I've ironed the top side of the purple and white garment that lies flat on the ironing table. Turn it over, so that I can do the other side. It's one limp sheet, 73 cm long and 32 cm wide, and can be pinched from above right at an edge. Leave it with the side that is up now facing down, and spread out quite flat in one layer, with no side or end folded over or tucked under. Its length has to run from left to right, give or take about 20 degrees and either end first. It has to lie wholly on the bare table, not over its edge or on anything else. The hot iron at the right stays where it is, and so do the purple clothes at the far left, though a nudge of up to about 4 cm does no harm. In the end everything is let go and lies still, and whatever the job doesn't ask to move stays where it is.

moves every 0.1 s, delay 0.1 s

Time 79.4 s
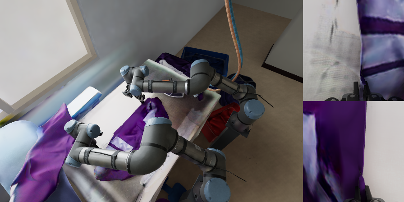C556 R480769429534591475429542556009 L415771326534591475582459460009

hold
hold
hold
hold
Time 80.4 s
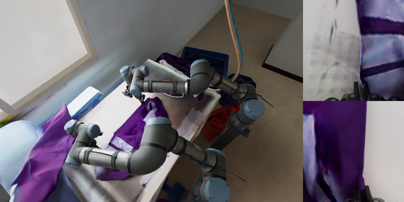C556 R480769429534591474429542556014 L416771326534591475582458460011

R497488503503499503517 L495488501502501503523
R495481506506499506500 L493480502504501507507
R493461507510499513500 L491459503509501513500
R493443507514500518500 L491440504513501519500
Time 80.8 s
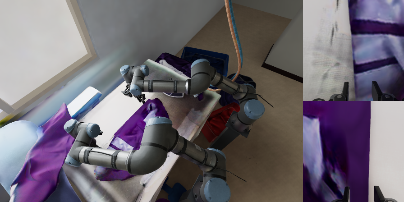C556 R479765429531592477427539557036 L415768327531592477583462459035

R496428505517500523500 L494425501517501523500
R500418502519500525500 L498416498519501526500
R504425500517500524500 L502422495517501524500
R507434498515500521500 L504431494515501522500
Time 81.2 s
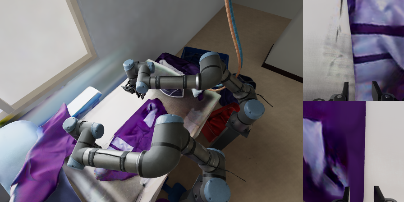C556 R478750430516598489422519560036 L413754328516598489587481455035

R506454499511500515500 L504451494510501516500
R505471500507500509500 L503469495506500510500
R503485501504500505500 L502482496503500506500
R502493501502500502500 L501490497502500503500
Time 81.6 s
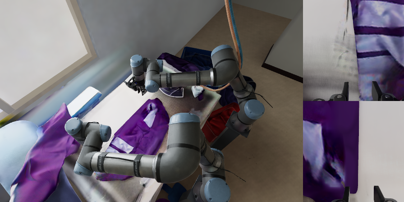C556 R479738429502600498421502561036 L414741327502600499588498453035

R501497502 L500494497
R501499502 L499496497
L499497497
L499499498
